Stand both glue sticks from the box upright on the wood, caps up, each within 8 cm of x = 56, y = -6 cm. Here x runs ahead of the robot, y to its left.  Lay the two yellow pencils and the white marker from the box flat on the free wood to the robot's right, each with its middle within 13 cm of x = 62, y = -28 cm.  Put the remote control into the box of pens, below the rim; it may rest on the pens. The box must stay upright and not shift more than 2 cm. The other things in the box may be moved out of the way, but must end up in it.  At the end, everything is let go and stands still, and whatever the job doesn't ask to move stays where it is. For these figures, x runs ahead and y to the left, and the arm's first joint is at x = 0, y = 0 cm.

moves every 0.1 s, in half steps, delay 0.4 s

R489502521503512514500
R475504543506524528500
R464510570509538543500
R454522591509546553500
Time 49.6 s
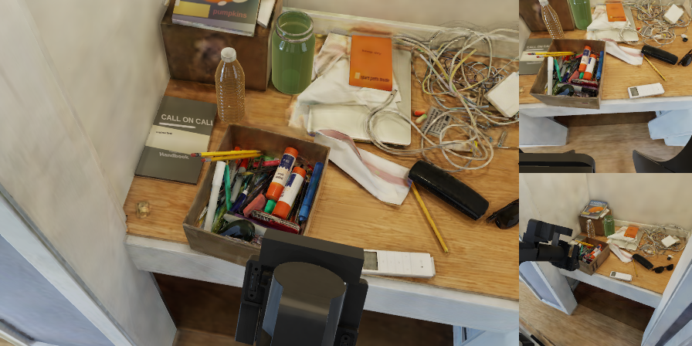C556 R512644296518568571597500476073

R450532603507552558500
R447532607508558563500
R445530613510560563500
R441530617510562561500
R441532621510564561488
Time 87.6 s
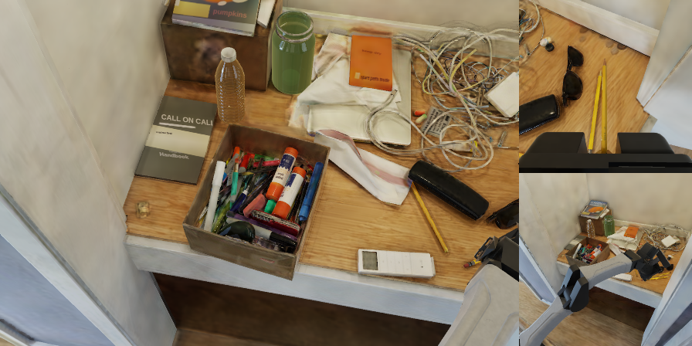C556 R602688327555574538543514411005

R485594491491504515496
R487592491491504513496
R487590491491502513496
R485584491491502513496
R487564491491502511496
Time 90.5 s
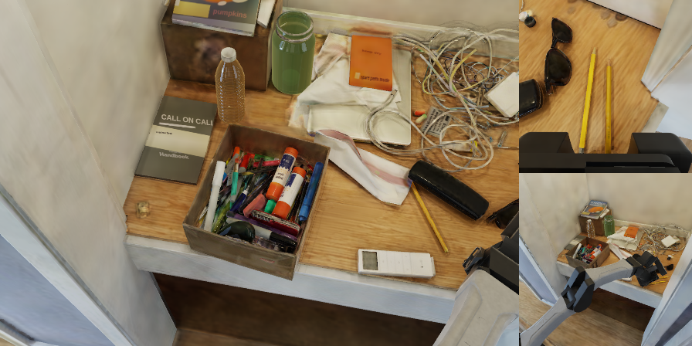C556 R599702327551579535541514410019

R415362543508542472514
R373386550506552472514
R345440547502556472521
R344488529500562472512
R375524507502560472521
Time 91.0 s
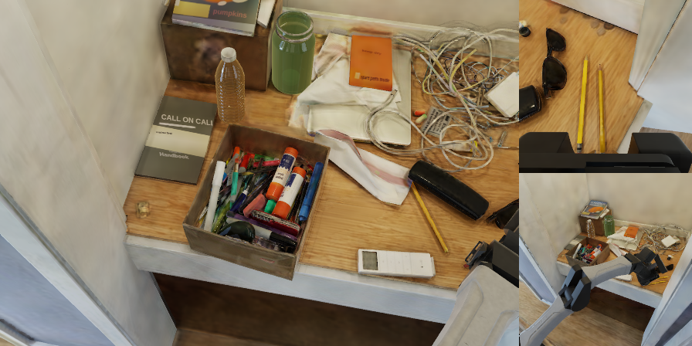C556 R598693325557577529533511406023

R408532492506556470512
R445530489508546472521
R471528488509536477512
R484532493507526482508
R486546495503516490500
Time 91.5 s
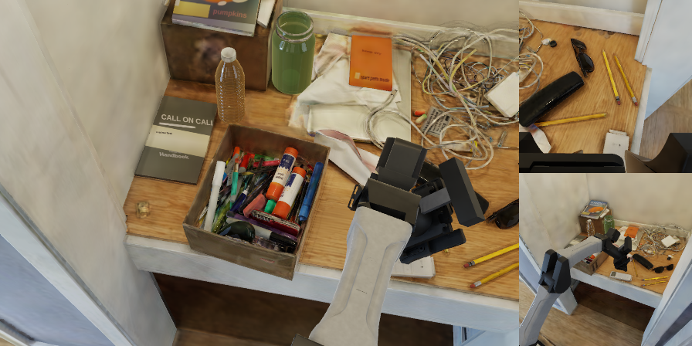C556 R567684337575565511509505401058

R488554495498510494500
R482558501496504498500
R482554503
R482550505
R482546505
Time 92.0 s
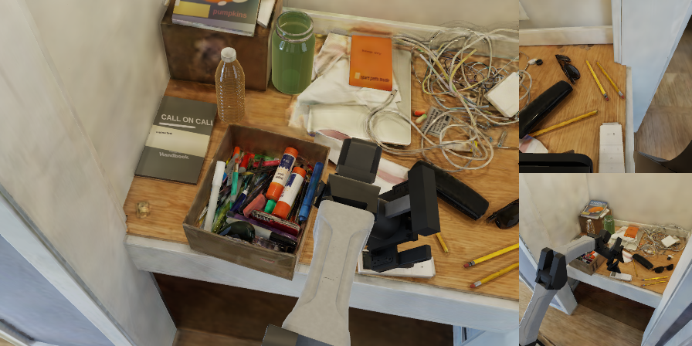C556 R564683335584555498491510401075

R484544505
R484544505
R484540505
R490526507
R497506510
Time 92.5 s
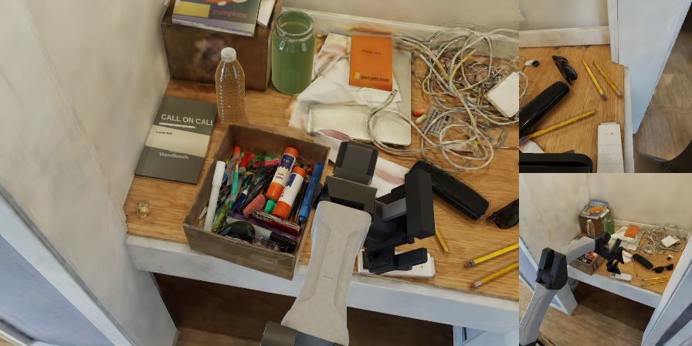C556 R563685334584554496490510401075

R505490512508500498500
R505488510506500498500
R506490506
R504490502
R504490502
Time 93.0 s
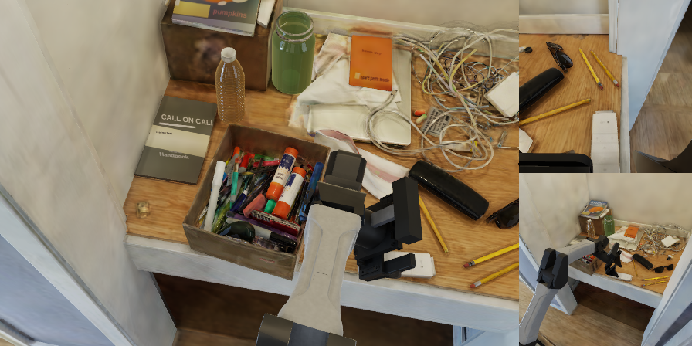C556 R561691334584555495491505401075

R502492502
R502492502
R502492502
R502492502
R500492504
R500492504
R500492502
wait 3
R494516500496498502500
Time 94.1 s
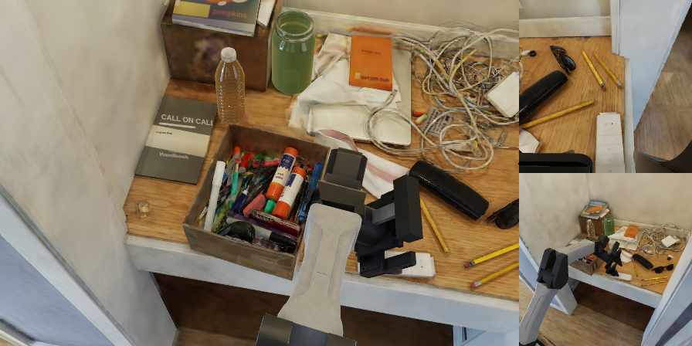C556 R561690335584554496491508401075

R490528499494498504500
R490530499494498504500
R492540498492498504500
R490548495490498505500
R490550495490498505500
R490548495490498505500
R490542495490498503500
R490538495492498504500
R490538495492498504500
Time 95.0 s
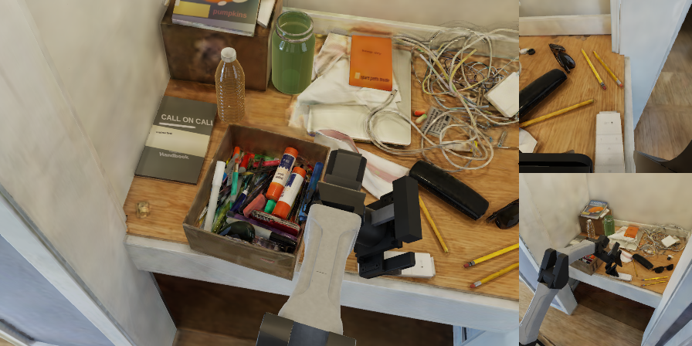C556 R561692335584555496491506401075

R490540495492498504500
R490538495492498504500
R490536495492498504500
R490530497492498504500
R490526497494498504500
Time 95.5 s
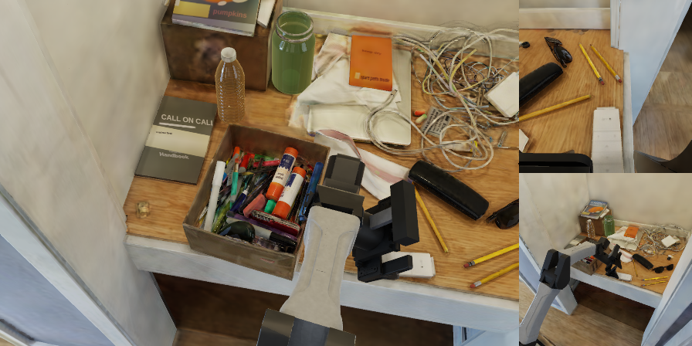C556 R561696334583555494491504401075

R490524497494498504500
R490524495494498504500
R490524495494498504500
R492520496494498504500
R494512496
